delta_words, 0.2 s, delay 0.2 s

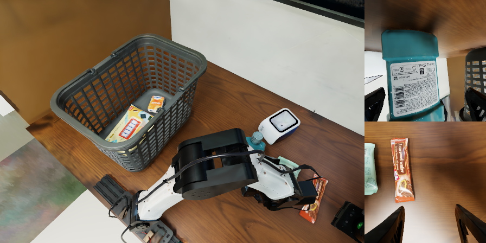R 430 597 125, 33 86 39, 76 -1 -64, 56. L 217 646 327, -10 46 88, -99 -10 -6, 92. Camera 727, 0 80 59, 100 0 0

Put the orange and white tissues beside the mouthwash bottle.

R right 0 L right 16 up 100 near 29 tipnear 1 ccw 8 tipright 21 close 1
